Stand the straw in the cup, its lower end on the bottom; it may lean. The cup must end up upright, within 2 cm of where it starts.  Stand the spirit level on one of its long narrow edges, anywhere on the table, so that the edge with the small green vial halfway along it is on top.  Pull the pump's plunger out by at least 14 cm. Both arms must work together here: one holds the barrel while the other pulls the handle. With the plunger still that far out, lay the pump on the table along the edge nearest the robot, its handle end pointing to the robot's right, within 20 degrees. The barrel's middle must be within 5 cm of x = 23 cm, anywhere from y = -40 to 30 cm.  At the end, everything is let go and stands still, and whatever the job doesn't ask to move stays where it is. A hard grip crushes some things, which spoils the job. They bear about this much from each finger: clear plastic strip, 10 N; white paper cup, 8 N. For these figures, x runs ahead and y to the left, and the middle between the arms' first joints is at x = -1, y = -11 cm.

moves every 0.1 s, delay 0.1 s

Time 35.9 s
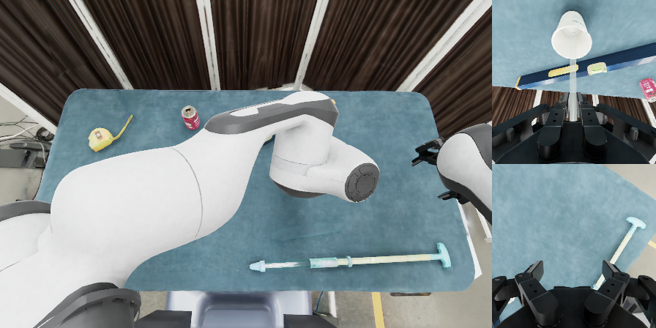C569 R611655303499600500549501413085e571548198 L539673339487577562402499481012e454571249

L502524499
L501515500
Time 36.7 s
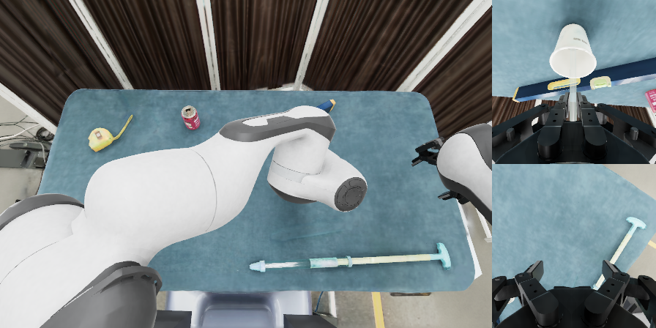C569 R611655303499600500549501413085e571548198 L539683338488576563402500481012e457575252

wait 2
L500501500500500500540
L500500500500500500540
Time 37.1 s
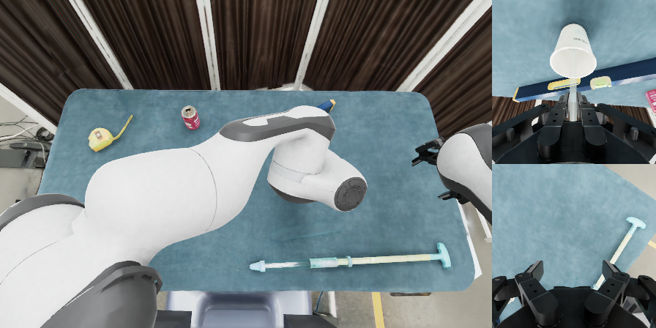C569 R611655303499600500549501413085e571548198 L539683338488577563402500481014e457575252

L501499499500500500540
L501498498500500500540
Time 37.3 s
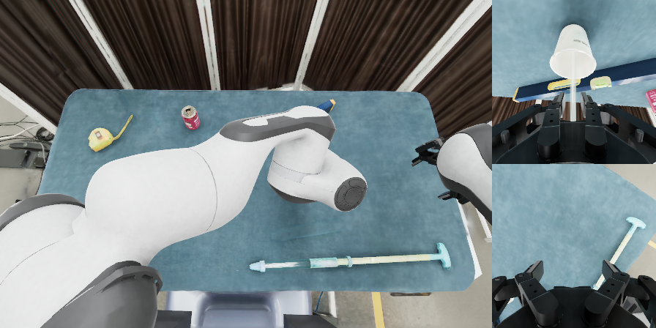C569 R611655303499600500549501413085e571548198 L539683338488577563402500481030e457575252

L502487490500500500540
L502477483500499500540
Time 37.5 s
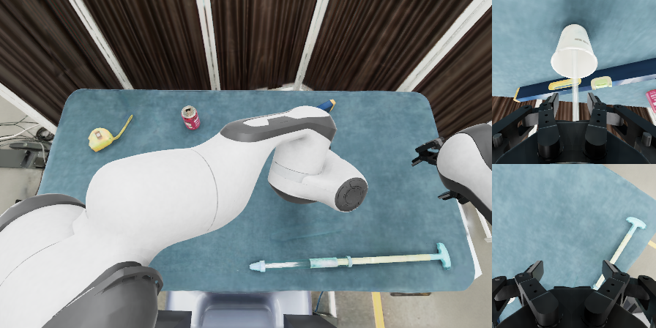C569 R611655303499600500549501413085e571548198 L540683337488577563402500482048e457575251

L501459479500500501532
L500450481500500501523
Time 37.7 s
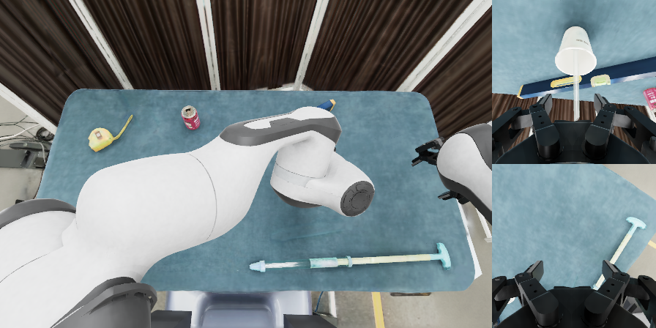C569 R611655303499600500549501413085e571548198 L541677334488576564402500481067e456571248

L499454489499500500513
L497462493
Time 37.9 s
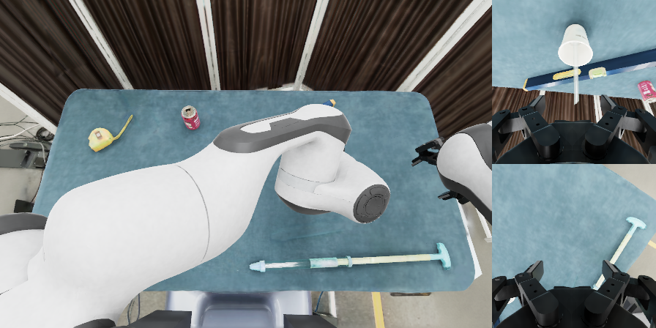C569 R611655303499600500549501413085e571548198 L541666331488576564402500482083e455566242

L498479496
L498485496
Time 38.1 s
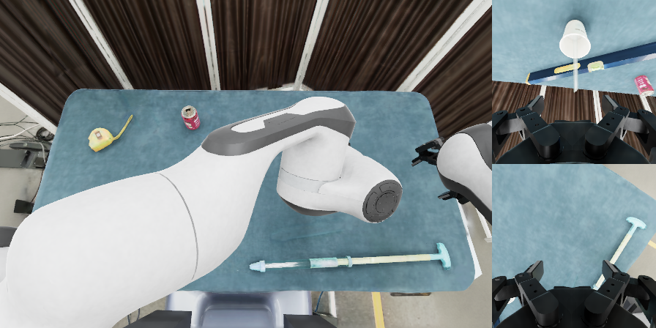C569 R611655303499600500549501413085e571548198 L541659330488576564402500482085e454563239

L499494497
L498498498
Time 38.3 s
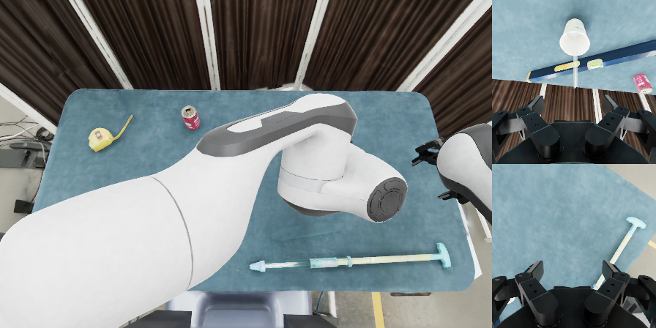C569 R611655303499600500549501413085e571548198 L541657329488576564402500482085e453562238

L498501499
L498501499
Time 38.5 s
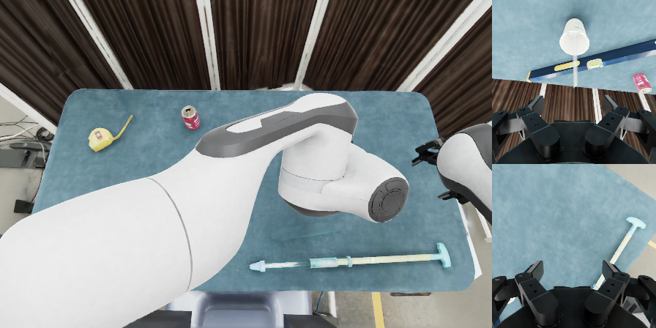C569 R611655303499600500549501413085e571548198 L541656329488576563402500482085e453562237

hold
hold
hold
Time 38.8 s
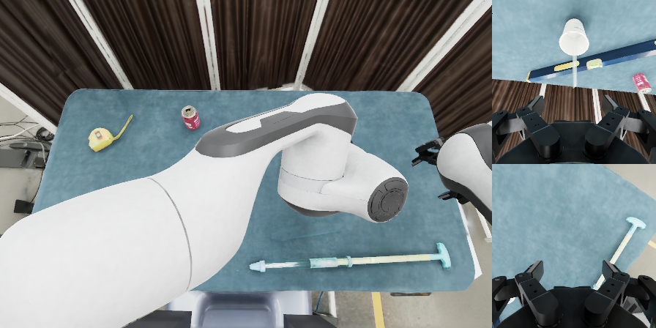C569 R611655303499600500549501413085e571548198 L541657329488576563402500482085e453562237

hold
hold
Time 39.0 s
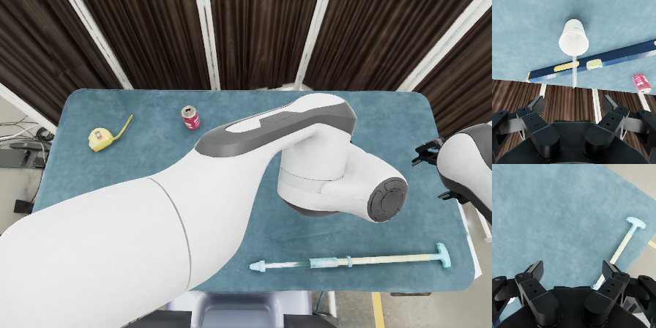C569 R610655303499600500549501413085e571548198 L541657329488577563402500482085e453562237

hold
hold
